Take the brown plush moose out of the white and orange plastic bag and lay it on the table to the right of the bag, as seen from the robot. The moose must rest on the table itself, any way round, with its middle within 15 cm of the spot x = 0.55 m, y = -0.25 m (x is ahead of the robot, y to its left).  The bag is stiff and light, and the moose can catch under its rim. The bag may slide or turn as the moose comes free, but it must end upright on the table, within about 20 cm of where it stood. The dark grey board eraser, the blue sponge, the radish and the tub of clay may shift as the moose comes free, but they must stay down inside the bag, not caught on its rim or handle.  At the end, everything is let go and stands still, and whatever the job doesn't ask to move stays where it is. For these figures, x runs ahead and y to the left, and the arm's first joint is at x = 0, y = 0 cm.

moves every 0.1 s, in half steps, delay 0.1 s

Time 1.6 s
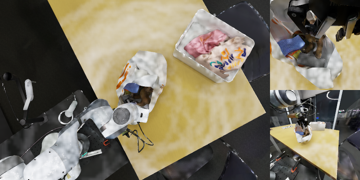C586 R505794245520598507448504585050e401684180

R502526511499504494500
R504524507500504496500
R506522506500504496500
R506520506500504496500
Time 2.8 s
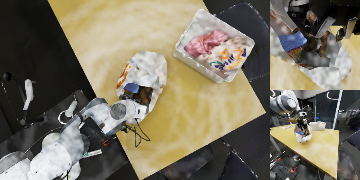C586 R504802248523597507449506586050e405683183

hold
hold
hold
hold
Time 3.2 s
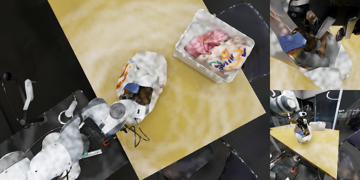C586 R504802248524597506450507586050e405683184

hold
R508528502
R517556504499502498500
R517560504
R518570506
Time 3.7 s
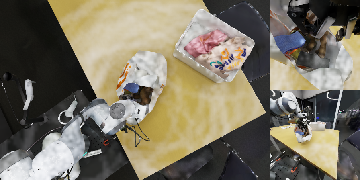C586 R506805248525597506451507587050e408683185

R519564507501502502500
R519558507
R518550506
R516540507
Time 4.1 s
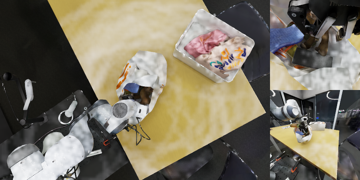C586 R507815248525597506451507587050e416684190

R516532507
R516524507
R516520507
R516516507
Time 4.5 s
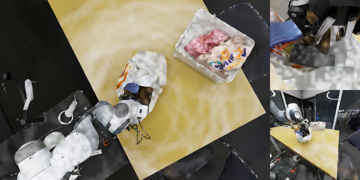C586 R508820249525597506451507587050e421684193

R514514508
R515516505
R513512506
R512508504500502500460
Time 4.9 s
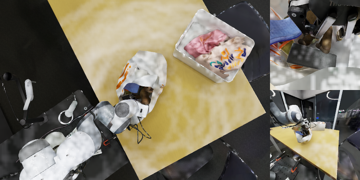C586 R509823249525597506451507587050e424685194

R512504504500502500460
R509500504500502500460
R511498503500500500463
R511498503500500500472
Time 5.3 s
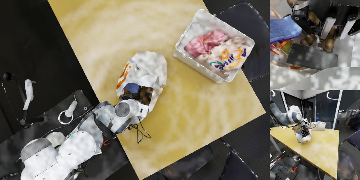C586 R509824249525597507452506587027e425685194

R511498503500500500474
R508498502500500500474
R504498500498500501474
hold
